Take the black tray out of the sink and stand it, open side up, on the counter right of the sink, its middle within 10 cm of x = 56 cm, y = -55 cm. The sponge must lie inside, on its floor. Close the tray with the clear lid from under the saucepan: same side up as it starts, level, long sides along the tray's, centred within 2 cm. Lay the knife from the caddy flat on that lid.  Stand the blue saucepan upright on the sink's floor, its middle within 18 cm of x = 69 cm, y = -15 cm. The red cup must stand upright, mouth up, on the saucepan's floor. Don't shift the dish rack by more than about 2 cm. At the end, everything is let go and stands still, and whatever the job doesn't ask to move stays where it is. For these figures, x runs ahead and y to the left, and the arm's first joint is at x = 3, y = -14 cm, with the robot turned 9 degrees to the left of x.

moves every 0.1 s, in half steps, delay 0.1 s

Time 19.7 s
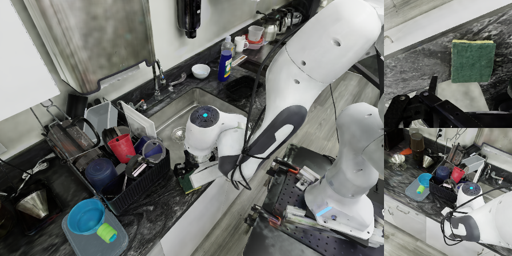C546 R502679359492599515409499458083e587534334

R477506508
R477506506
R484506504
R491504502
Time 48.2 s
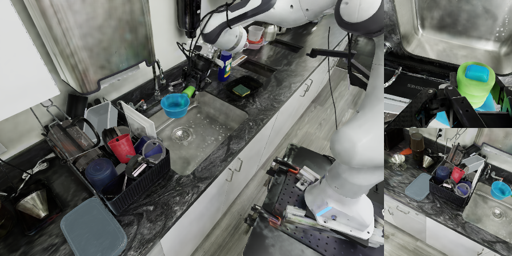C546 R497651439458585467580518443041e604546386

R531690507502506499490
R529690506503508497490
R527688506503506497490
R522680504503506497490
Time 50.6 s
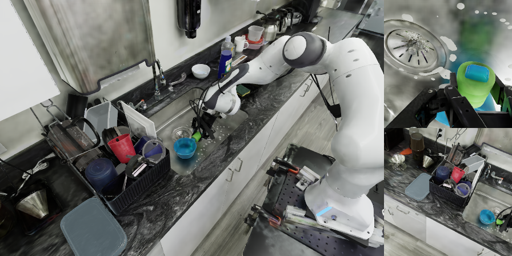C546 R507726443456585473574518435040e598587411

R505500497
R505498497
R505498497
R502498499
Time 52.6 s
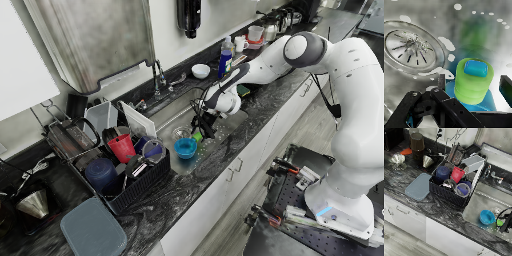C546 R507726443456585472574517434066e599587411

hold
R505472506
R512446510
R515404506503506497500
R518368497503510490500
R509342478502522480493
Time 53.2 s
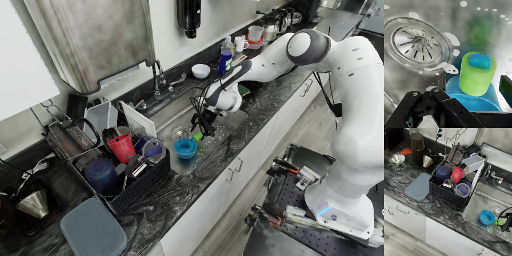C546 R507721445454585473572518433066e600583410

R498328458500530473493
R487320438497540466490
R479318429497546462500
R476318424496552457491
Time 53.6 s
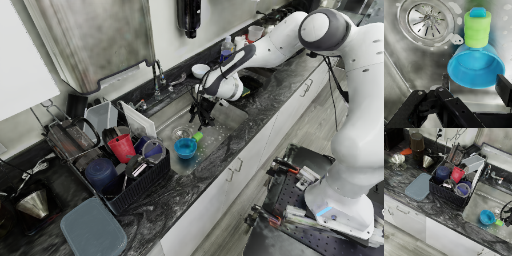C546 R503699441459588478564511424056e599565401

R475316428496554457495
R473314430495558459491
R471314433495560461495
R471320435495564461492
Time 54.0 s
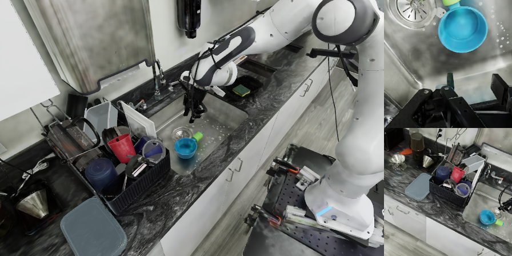C546 R496674429471594482544496410046e592547381

R466324436494566463500
R458328438495570467494
R449330439496574470500
R443344440500576473500
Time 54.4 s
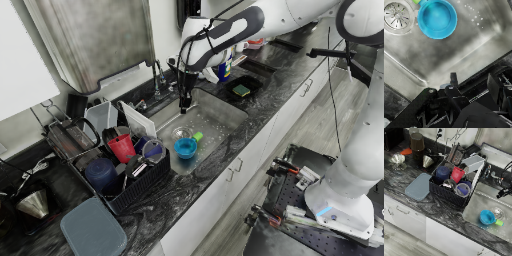C546 R490649417483597484513486402038e592538367

R437356438501578473500
R428382431503578476500
R419404427505578476500
R407432417504580478500
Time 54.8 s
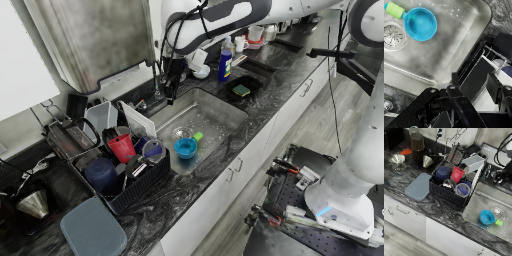C546 R481630406491599488474486404036e591536359

R395454411504580480500
R380480405503582484500
R370498402502582486500
R369514406500578485500
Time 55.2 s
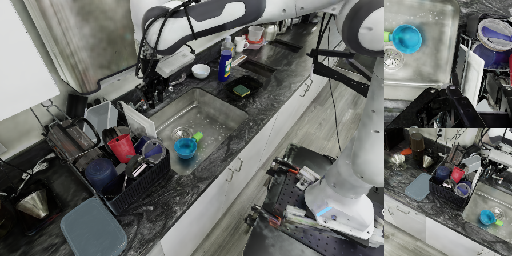C546 R469623390496600492439491421036e584539357

R372520411499572487500
R391518431501558490500
R410514451502546492500
R438504476504530495500
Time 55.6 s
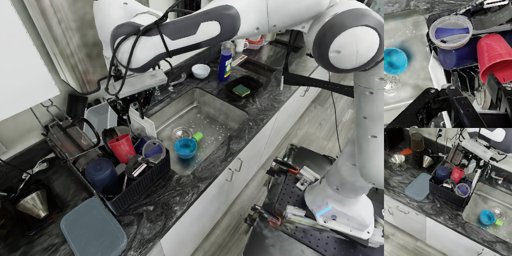C546 R454626375499600491417495445036e572547356

R460494495503520497500
R474488503502512499500
R484486506502508499500
R487488502504506499500
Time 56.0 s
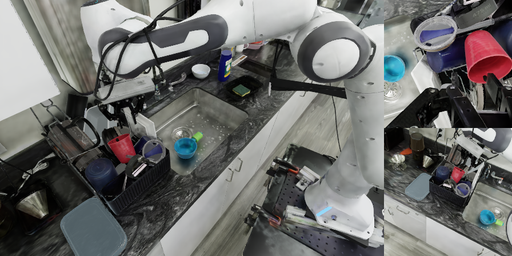C546 R449628373500600491412496453036e567551356

R488490499
R488492497
R490496497
R494500498
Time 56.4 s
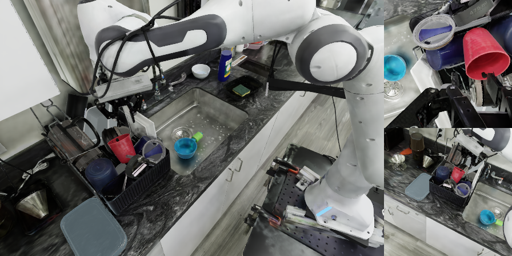C546 R448626373500600492411497455036e566552355

hold
R501502504
R503500503
hold
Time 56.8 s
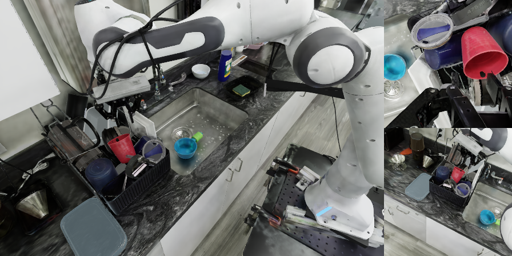C546 R447626373500600493411497455036e565553355

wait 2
R503524497
R502548494
R502576492
R500594492
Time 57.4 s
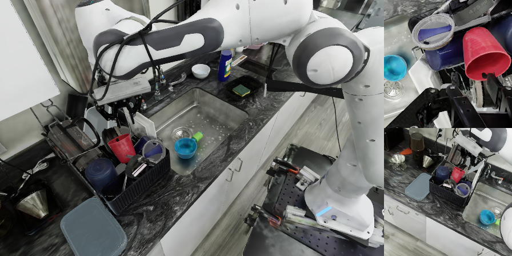C546 R448629373501600493411498455036e564553355

R498588493
R499572496
R501548496
R501532498
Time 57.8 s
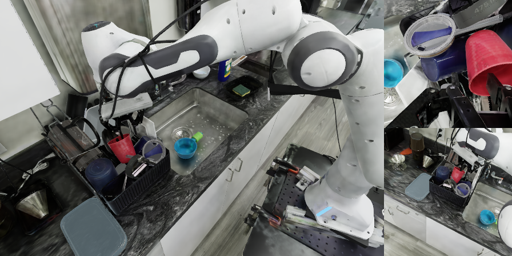C546 R448641372502600492411499455036e563555355

R501518498
R500510500
R500508500501500504464
R500506500501500504464
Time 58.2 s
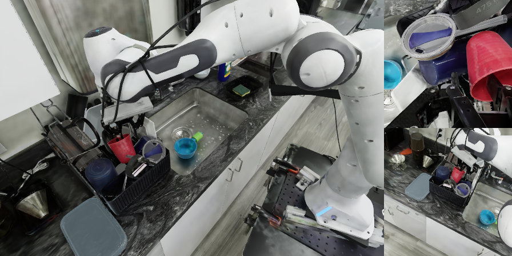C546 R448643372502600492411498455035e563555356

R500506500501500504466
R500506500501500504476
R502504501501500502485
R504502501501500502494
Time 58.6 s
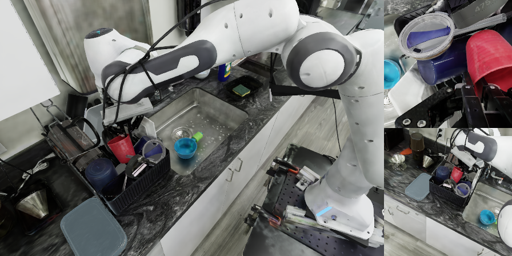C546 R447644372501600492411497455006e563555356

R508500500500500500495
R508500500500500500495
R506500500501498498495
R506500500
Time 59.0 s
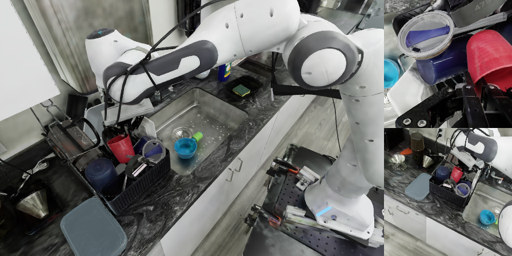C546 R447644372500600493411497455006e563555356

R504500499
R504500499
R504500499
R504468499
R502436499
R502400499
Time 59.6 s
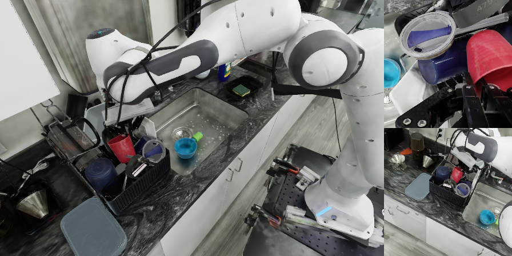C546 R448643372501600493411497454006e564554355

R496370499
R492374498
R489390495
R485432494
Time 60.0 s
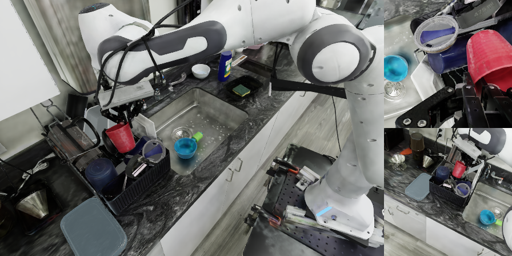C546 R450628373501600494411499454006e566551354

R483464493
R483486493
R483494493
R481494493
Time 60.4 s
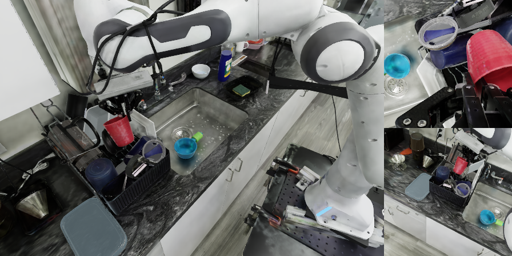C546 R450622373501600494411499454006e567550354

R481494494
R481494494
R480494496
R484492499
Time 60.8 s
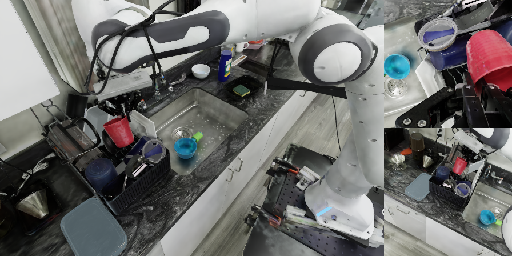C546 R449622372502600494411499454006e566551354

R489492501
R494492500
R499496498
R501498496
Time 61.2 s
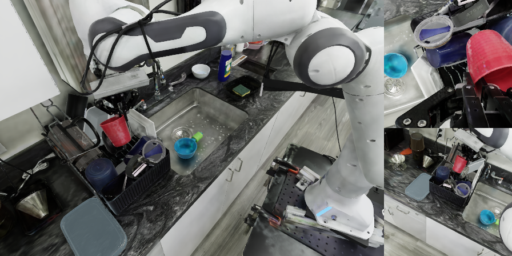C546 R447622372501600493411498454006e564553354

R503500497
R504500499
R504502499
R504502499
R504502501
R504502501
R504502501
R504502501
R504500501
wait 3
R516484523501494502495
R531468544503486505495
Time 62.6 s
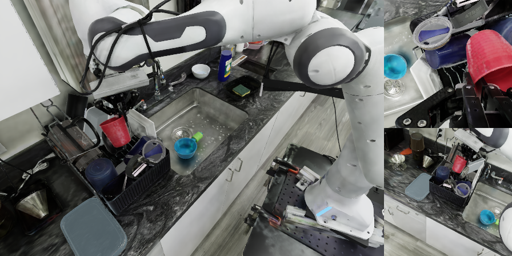C546 R447622372501600493412498453006e565552354

R557442585508474509495
R577422614511466512495
R596422636515460515495
R605432647516456517495
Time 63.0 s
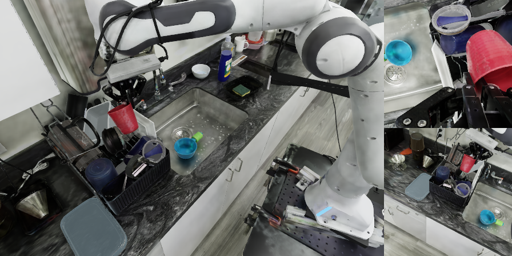C546 R454615384499600495418496442006e571548356

R610480644517458520495
R612524637517462521495
R603586613515470521495
R594626592515478519495
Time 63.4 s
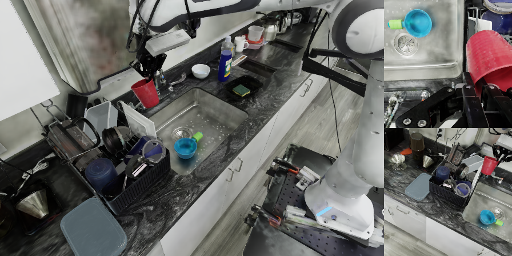C546 R468610407490599501432494427006e584539358

R582654570515482519495
R574664555515482521495
R566666546514480523495
R562662545514478523495
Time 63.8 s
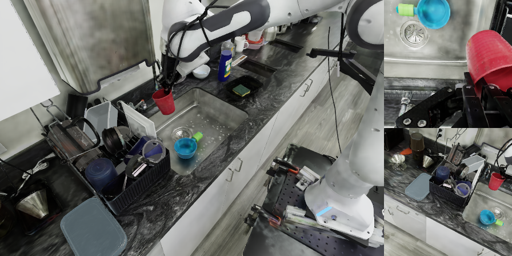C546 R479634420481598505440492420006e591536359

R556660543514478523495
R546664542512476524495
R534666541512476524495
R524666538510476524495
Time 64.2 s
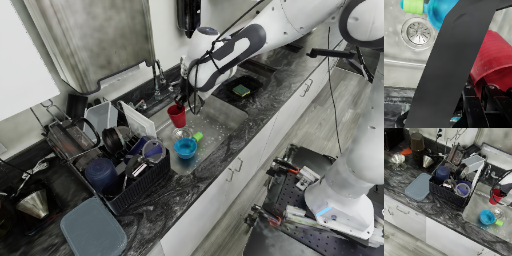C546 R490659427470595507450491414006e591538365

R515658535508480521495
R505648533507482519495
R495634530505484518495
R486622525506488516495
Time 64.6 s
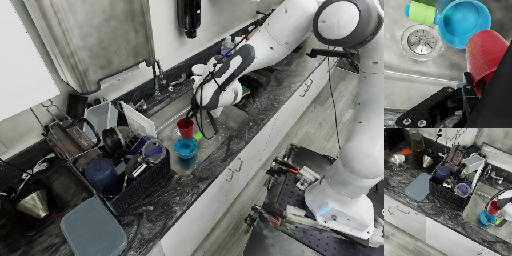C546 R497683431462592506459490409006e588548379

R477608521504492514495
R470598518505494512495
R462592516505496510495
R460588516504496509495
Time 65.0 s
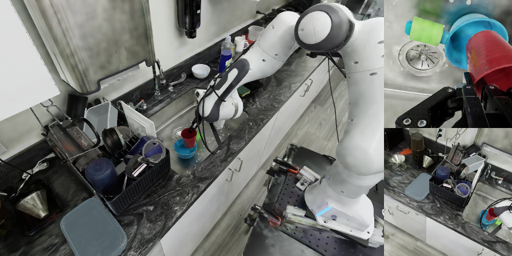C546 R499700432459591506463489408006e587559391

R462578516504496507495
R464568517504496507495
R467552520506498508495
R471538521507498506495
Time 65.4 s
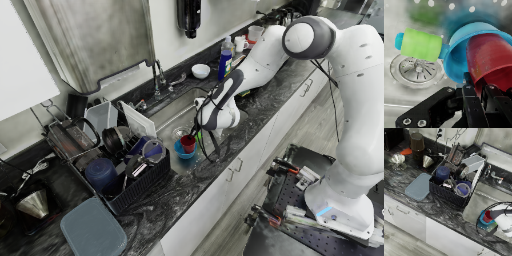C546 R498712432458591504464488408006e585568397

R475522520507498506495
R475510520507498504495
R478504519507498504495
R479500517505498504495
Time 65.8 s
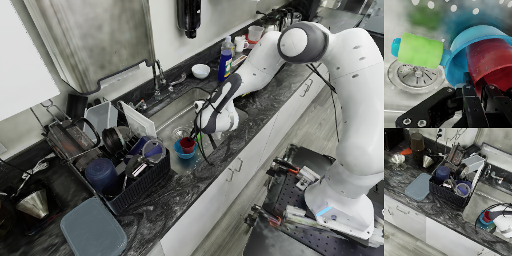C546 R497715432457590505463488408006e584572399

R479500515505496504495
R479502515505496504495
R484504512505498504495
R489504509
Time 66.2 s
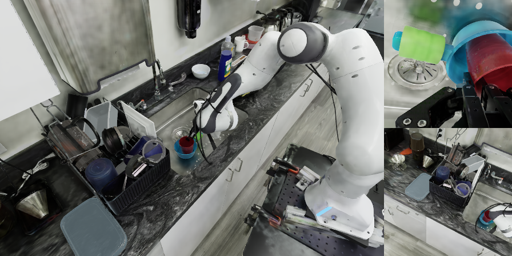C546 R496715433457590505465489407006e584573399

R494504505
R496502501
hold
hold
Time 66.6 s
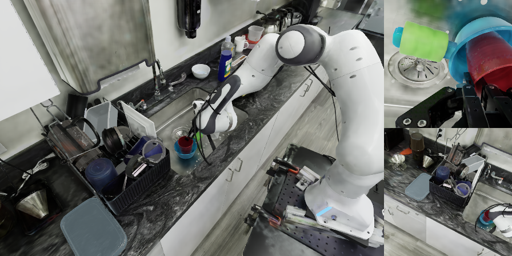C546 R495716434456589507465490407005e584574400

hold
hold
hold
hold
hold
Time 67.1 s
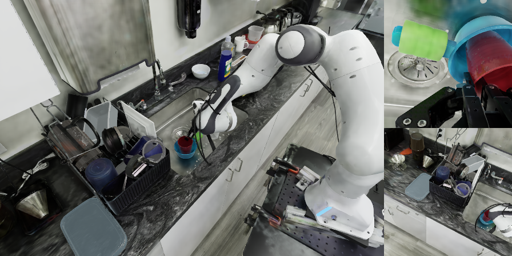C546 R494716434455589507465489407005e584575399

hold
R504498501
R504498501
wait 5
R502498499500500500521
R502498499500500500521
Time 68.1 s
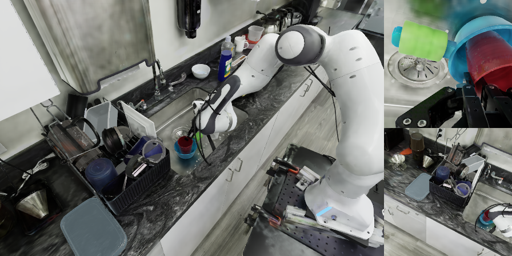C546 R494716434456589507465489407006e583575399

R502498499500500500520
R502498499500500500511
hold
hold
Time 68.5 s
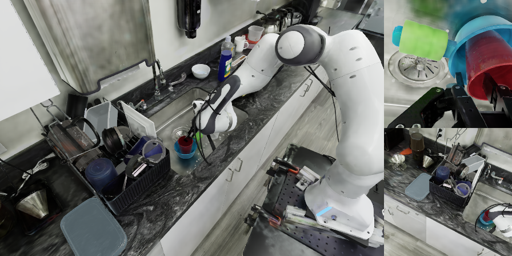C546 R494716435456589507465490407026e583574399

hold
R503500497
hold
hold
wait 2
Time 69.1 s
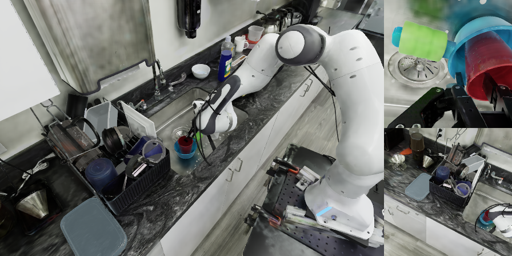C546 R495716434456589507465490407026e584574399

R513472498
R526448497
R541420474497504495500
R547400451495510490500
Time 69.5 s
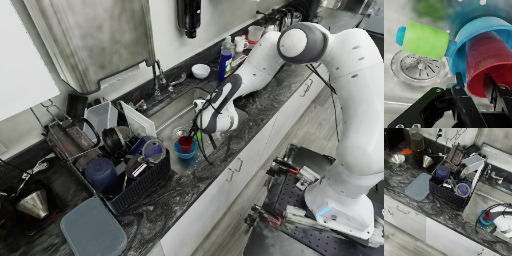C546 R496713435456589508464490407026e584571398

R551396404487520482500
R549402366481528474500
R547408339477534466500
R540412324475538464500
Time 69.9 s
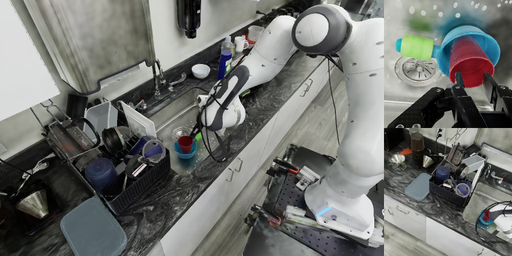C546 R502701424464593507454488412026e585556386

R537414315473542463506
R536420312471546464506
R527428312470552468506
R520436314469554470500
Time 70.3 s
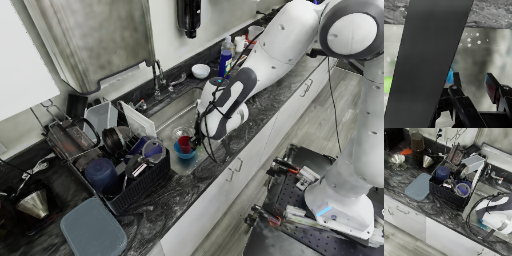C546 R506690397481598500435488425032e582541360

R502446320470558473500
R487452321472560473500
R465458327476564476500
R448462329477568479500
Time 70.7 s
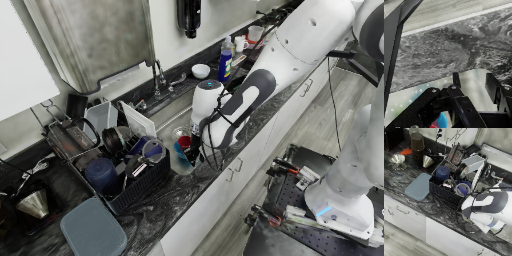C546 R506681370492599489414488451034e587535347

R423468334480570482500
R406474335480572484500
R388480341481574486500
R376490345483574487500
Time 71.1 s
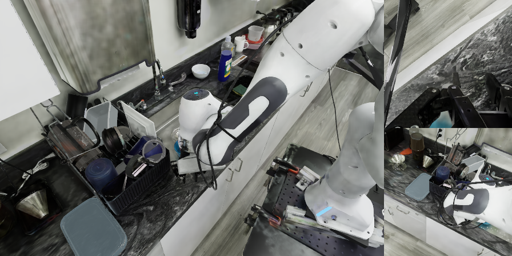C546 R498675347494599485401492486034e587534340

R364500350483576487500
R358508351483576487500
R353514353483576487500
R348516356482576489500
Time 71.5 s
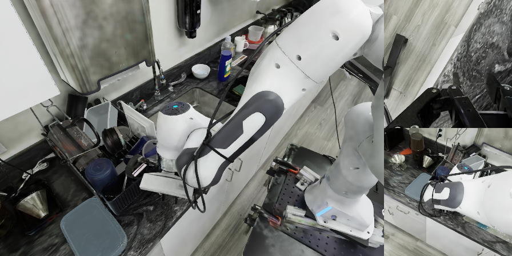C546 R481671326490598482403495525034e581537335

R342520363486576490500
R336522369488576492500
R336526382491572495500
R341528394495568496500
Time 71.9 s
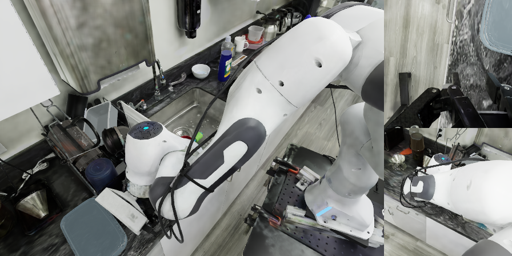C546 R461670307484597481421499562034e571544328

R366532417499552496500
R389534437501540496500
R424532461504522495500
R452530478502512494500
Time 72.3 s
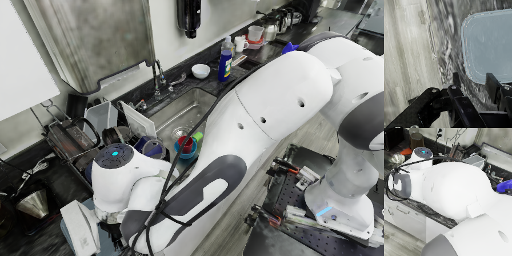C546 R445670296478596485442499581034e563553320

R470526487502504494500
R482524491
R487522488
R492522485499496496500
